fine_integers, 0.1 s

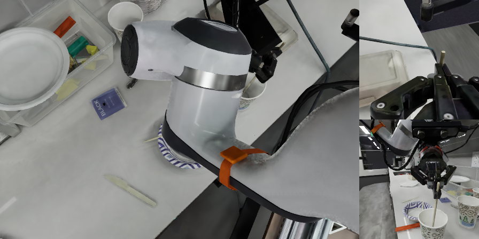R 294 -408 209, -55 -63 -55, -76 65 2, 4. Camera 319 -20 768, 15 -29 -95, -90 -44 0
29402,-40793,20889,9247,-19906,4768,428

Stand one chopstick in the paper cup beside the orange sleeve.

29663,-40614,19704,9398,-20037,4961,32
